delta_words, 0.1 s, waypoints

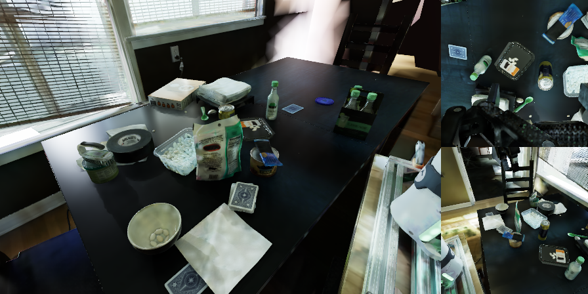R 186 -13 540, 1 96 27, -69 20 -69, 88. Camera 467, -2 58 81, 100 3 0

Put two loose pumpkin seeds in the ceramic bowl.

R left 11 down 5 away 7 ccw 6 tipright 3
